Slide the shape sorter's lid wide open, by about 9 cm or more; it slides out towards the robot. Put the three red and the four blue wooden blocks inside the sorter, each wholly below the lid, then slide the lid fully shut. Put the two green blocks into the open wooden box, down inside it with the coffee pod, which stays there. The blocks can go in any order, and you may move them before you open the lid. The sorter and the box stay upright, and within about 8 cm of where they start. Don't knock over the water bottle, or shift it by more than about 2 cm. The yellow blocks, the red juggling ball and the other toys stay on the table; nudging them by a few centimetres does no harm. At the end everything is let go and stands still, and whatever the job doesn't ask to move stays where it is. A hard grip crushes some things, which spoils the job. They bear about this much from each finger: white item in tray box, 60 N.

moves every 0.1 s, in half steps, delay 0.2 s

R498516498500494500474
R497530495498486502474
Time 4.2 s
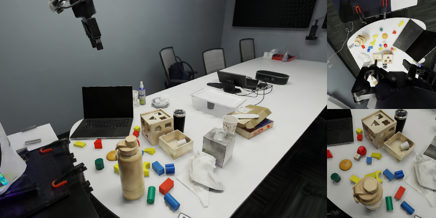C526 R440527430517598508450502587088e348449337

R492574489496468501476
R486610484496452501486
R481650477493436503495
R478672473491424505500
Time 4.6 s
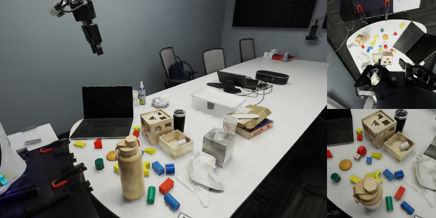C526 R439533430515599507443503582064e349449338

R476684470491418505500
R476686470492416503500
R478688471492414503500
R478688471492414503500
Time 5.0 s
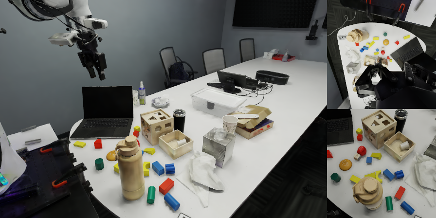C526 R436557426510599507418504557061e356447339

R478688473489414505500
R480690473489414505500
R481692475489414505500
R481694475489414505500
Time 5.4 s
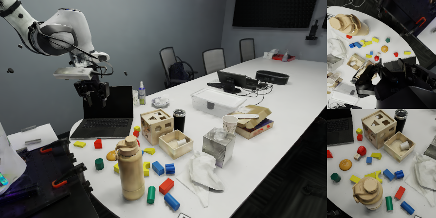C526 R432585421505600506402504518061e371445350

R480680471489426505500
R478666467489438505500
R484624471494458501500
R489588478498474500500
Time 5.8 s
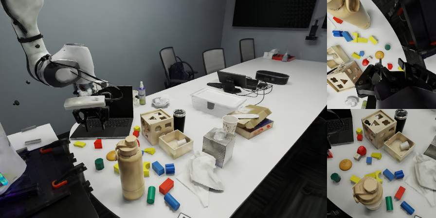C526 R427611416501600502402501478061e391448372

R499548490500486498500
R504520499500492498500
R509504505503494496500
R511496508503494496500
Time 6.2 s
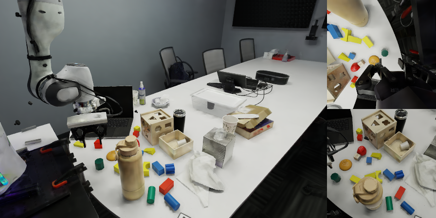C526 R423625411499600499406498467061e402457387

R509494505503494496500
R509494505502494498500
R506496503
R504496503
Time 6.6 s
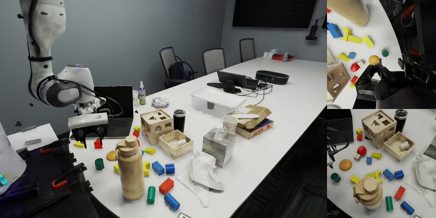C526 R424625412499600499406499466061e403458388

R504496501
R502496498
hold
hold
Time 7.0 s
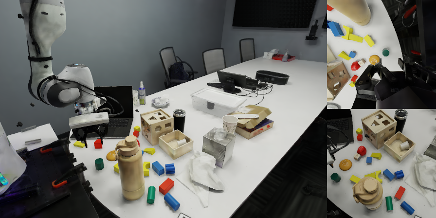C526 R424625412500600500407500464061e403458388

hold
hold
hold
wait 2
R496498501
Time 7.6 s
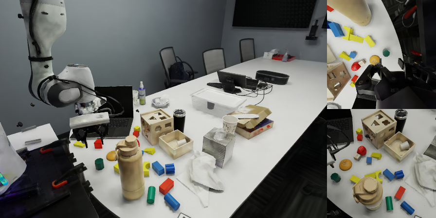C526 R425625412500600500407500464061e403458388

R496500499
R494500499
R496500497
R496500497
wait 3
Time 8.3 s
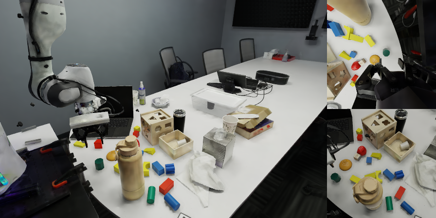C526 R425625412500600500407500464061e403458388

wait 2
R502512502500502500500
R504522503500504500500
R506550503500508500500
R508576503500510500500
R509598505500514500500
R511614508498516500500
R509614509498514500500
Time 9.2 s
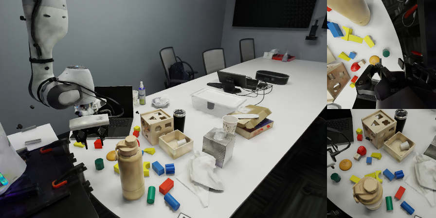C526 R425628412500600501406500465061e406460390

R508608511498512500500
R507598511500510498500
R507590509500508498500
R507580507500508498500
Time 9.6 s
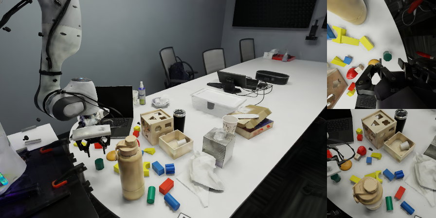C526 R425639412499600500405499468061e413471399

R505574505500508498500
R503556505500506498500
R502544502500506498500
R502532500500506498500
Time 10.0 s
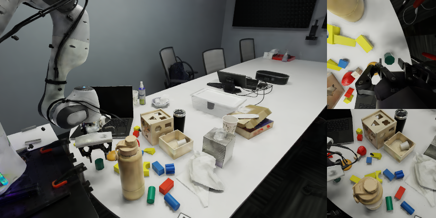C526 R426647412499600500405499469061e417479404

R502526500500506498500
R502522500500506498500
R502522500500506498500
R502522500500506498500
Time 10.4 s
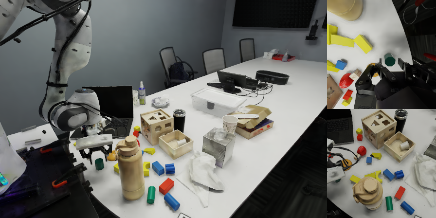C526 R426649412499600500405499469061e418482406

R500522500500506498500
R500518500500504498460
R500510500500502498460
R500504500500502500460
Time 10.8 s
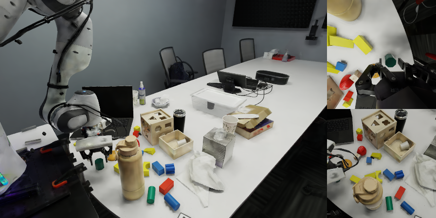C526 R426651412499600500404500471060e419483407

R500498502498500500460
R500494502498500500460
R500494502498500500462
R500494502500500500462
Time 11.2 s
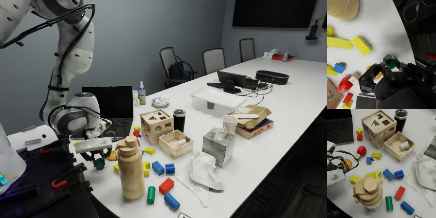C526 R426652412500600500404500472038e420486408

R500494502500498500462
R500494502
R500494502
R500494500
R500494498
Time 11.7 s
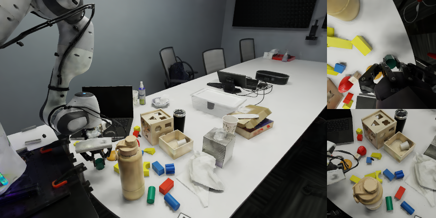C526 R426652412500600500404500472038e420486408

R501494496
R501494496
R501496496
R499496494
R499496494
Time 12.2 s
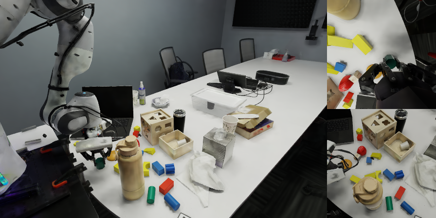C526 R426652413500600501404500472038e419485408

R497498493
R499498494
R499498496
hold
hold
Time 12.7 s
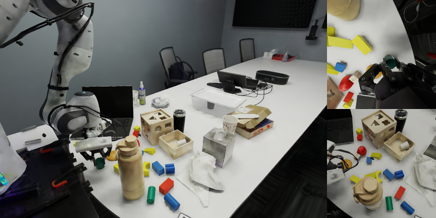C526 R426652412500600500404500472038e419485408

hold
R500488500
R500474498
R508438501
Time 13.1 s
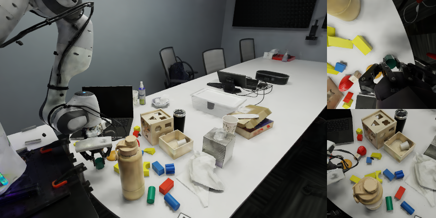C526 R426651412500600500404500471038e419484407

R517406506
R532386515
R544374520
R559384527502526498490
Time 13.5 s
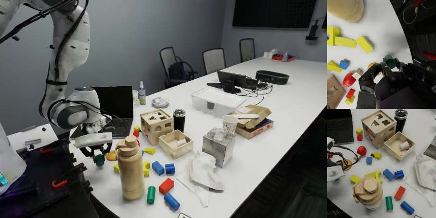C526 R427645413500600499404499471038e416477403

R568396530502552498490
R580420538502584500490
R588442547502608500490
R602464563502620500490
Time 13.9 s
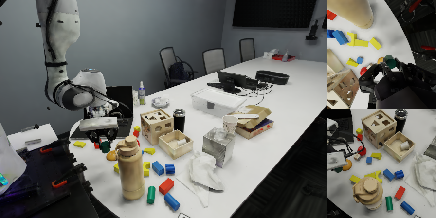C526 R436629416500600499401500485038e409463391

R613482573502626500490
R623496576502628500490
R626506579500630500490
R630516579500630500490
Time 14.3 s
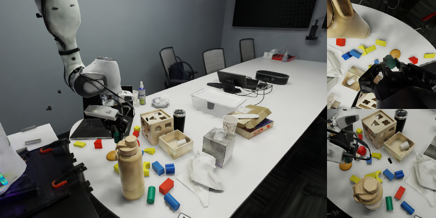C526 R451620421500600500410500543038e406459387

R632524579498630500490
R634528580498628500490
R636530580498628500490
R638530582498628500490
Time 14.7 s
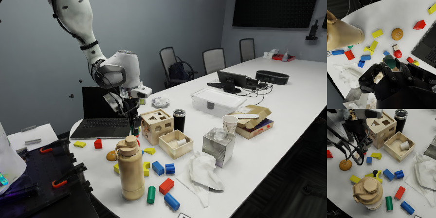C526 R468616430500600501455499589038e407462392

R638532582498630500490
R636542582496628499490
R634554582496628499490
R621582576496592499490
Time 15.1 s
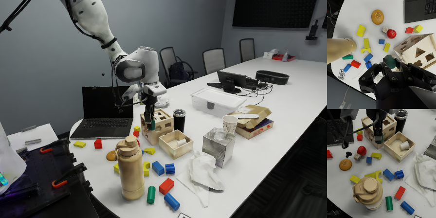C526 R487614439499600501520499598038e411470400

R607604570496554497490
R579610558498526498490
R556608544498512500490
R534586533500508502490
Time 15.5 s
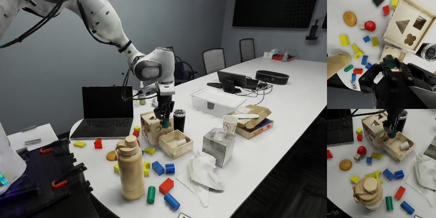C526 R503618447500600500560500580038e416482408

R518562529
R508546527
R502536527
R499534524
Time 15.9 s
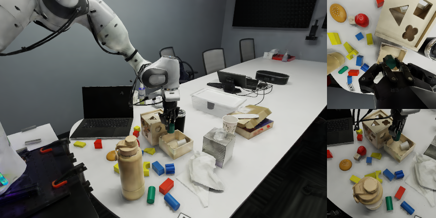C526 R508626448501600498562501578038e420492411

R497536522
R495536518
R499530510
R501516506
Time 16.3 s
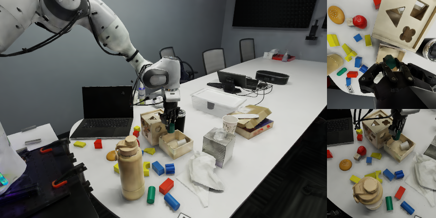C526 R508627450500600499563501577038e421493412

R506504503
R504494501
R502492500
R498492500
